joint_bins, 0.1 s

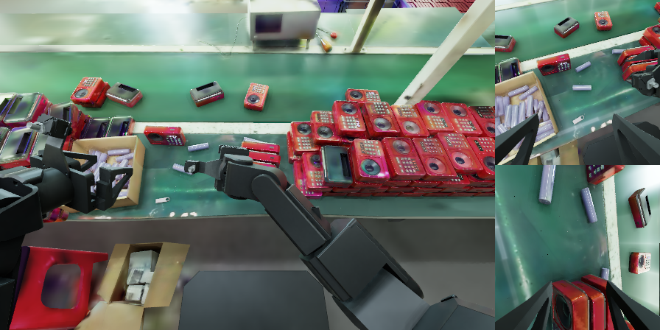R joints -14 -2 40 -90 31 38 55, 514 79 90, 62 25 -74, 78 -14 61, 57. L joints -18 -27 18 130 40 -13 -66, 420 281 242, 73 -25 -64, -34 -94 -1, 77. Torso joints 40. Base. Camera 218 24 597, 50 0 -86, 0 -100 0

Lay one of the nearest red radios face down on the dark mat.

126 128 127 130 113 139 129 147 128 128 128 128 128 128 128 200 128 128 128 128
